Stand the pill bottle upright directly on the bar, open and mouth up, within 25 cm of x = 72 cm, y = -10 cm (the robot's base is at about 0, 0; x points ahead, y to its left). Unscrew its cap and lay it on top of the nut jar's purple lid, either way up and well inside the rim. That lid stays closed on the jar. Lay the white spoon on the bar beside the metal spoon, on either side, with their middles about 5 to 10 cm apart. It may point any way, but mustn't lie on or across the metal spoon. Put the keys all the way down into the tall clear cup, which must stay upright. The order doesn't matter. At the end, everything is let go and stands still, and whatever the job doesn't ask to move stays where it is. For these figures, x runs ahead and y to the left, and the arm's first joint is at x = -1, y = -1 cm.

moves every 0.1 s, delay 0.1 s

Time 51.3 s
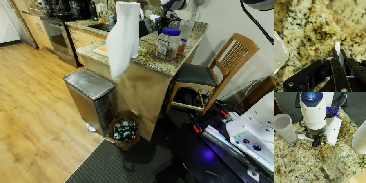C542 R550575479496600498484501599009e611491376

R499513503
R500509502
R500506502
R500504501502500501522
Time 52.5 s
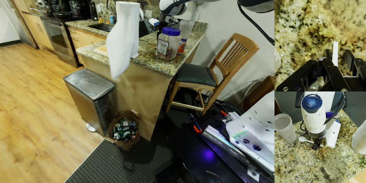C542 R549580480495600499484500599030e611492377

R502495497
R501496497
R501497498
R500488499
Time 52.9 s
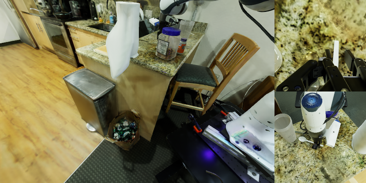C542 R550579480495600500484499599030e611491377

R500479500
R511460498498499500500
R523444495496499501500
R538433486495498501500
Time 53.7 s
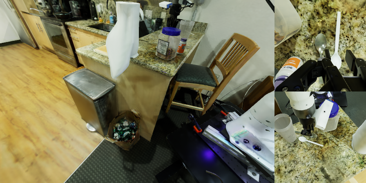C542 R566553476496600499483500598037e619478367

R555484432500502496525
R547498443501502498516
R539508457501503500507
R524509474
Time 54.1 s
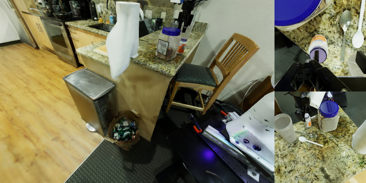C542 R582547460502600500484501599067e625465351

R511507487
R501502496
R497499501
R496497504
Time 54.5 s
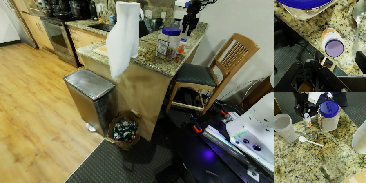C542 R587549455502600500486500599066e627462344

R498497504
R498498503
R498498503
R498498503
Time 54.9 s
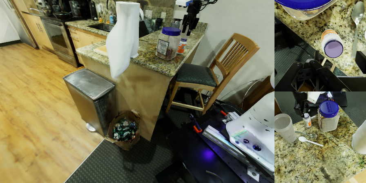C542 R586549455500600500486500599066e627461344

R498498502
R498499502
R498500501
hold
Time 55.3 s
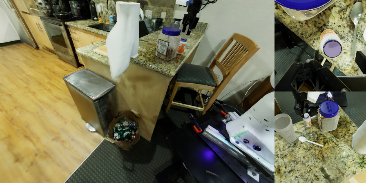C542 R586548455500600501486499599066e627461344

hold
hold
hold
hold
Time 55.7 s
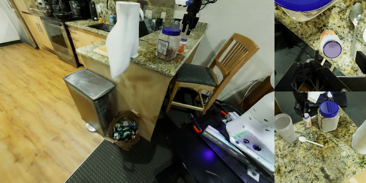C542 R586548455500600501486499599066e627461344

hold
hold
hold
hold
hold
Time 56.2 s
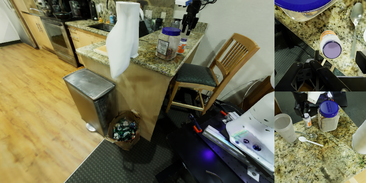C542 R586549456500600500486500599066e627462344

hold
R501506496
R502513492
R502519492
R502523493
R501524497
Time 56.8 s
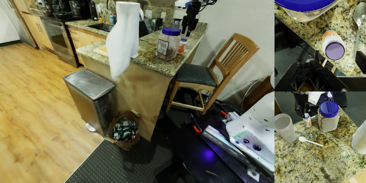C542 R586551454500600498486502599066e627462345

R501523499
R501517499
R501510500
R501505500503500500460
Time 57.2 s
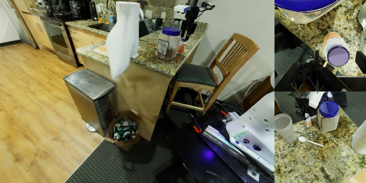C542 R586556454500600498486502599066e627462346

R501503500503500500460
R501503499503500500460
R501503499503500500460
R502502498502500500460
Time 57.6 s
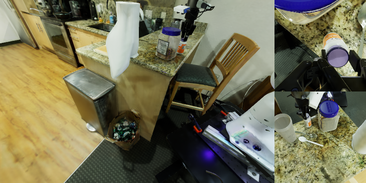C542 R586557454500600498486502599042e627462346

R503501497502500500461
R503501497501500500462
R503501497501500499462
R502502498
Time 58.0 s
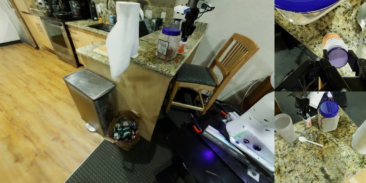C542 R586557454500600500486500599039e627462344

R502502499
R502502499
R502502500
R502505500
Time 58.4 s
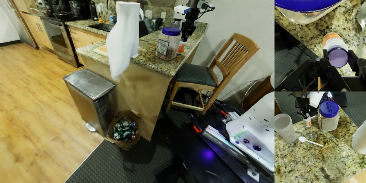C542 R586557454500600501486499599039e627461344

R501508500
R501508499499486499490
R501508500499472499490
R501508499499451499490
R501507500499437499490
R501507499498428499490
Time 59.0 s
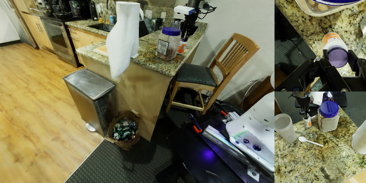C542 R586557454500600502457499590039e627461344

R501507499498424499490
R501507499498422499490
R501507499497421499490
R501507499497420499490
